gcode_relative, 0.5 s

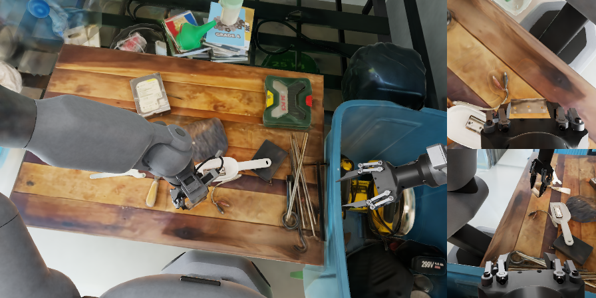R 330 -291 207, -18 68 -71, 97 25 0, 57. L 291 63 73, -14 -13 -98, -68 73 0, 61. Camera 136 -32 946, 34 4 -94, 13 -99 0

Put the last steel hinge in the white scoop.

T1 G91 G1 X0.0 Y0.0 Z0.0 A0.0 B0.0 C0.0 S58.1
T2 G91 G1 X85.1 Y-27.9 Z-6.9 A0.2 B-0.1 C-25.2 S20.2
